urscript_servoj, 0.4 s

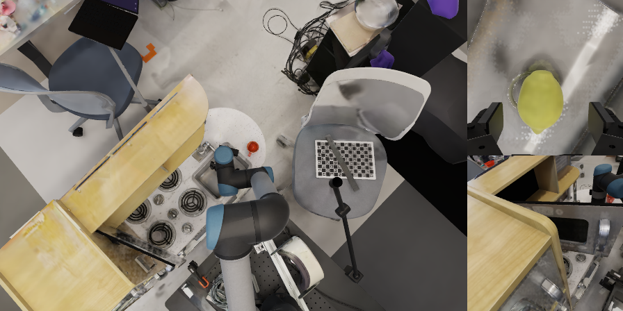R joints -215 -33 98 -150 -88 24, 569 -234 -12, -6 7 -100, -86 -51 1, 63. Camera 363 -111 1483, 16 -14 -98, -69 -73 -1
servoj([-3.7607, -0.5800, 1.7154, -2.6166, -1.5436, 0.4110])
rq_move(65)

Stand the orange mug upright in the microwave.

servoj([-3.7456, -0.6633, 1.7809, -2.6682, -1.5729, 0.5071])
rq_move(32)
